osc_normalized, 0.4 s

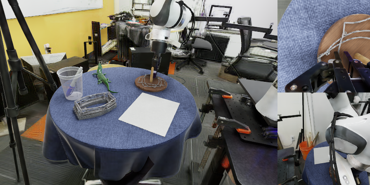R 470 -203 30, 1 30 -95, 6 95 30, 14. Camera 413 556 378, 15 -84 -52, -98 -21 6

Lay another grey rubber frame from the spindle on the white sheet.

[0.003, -0.003, -0.002, -0.001, 0.000, -0.007, 0.69]
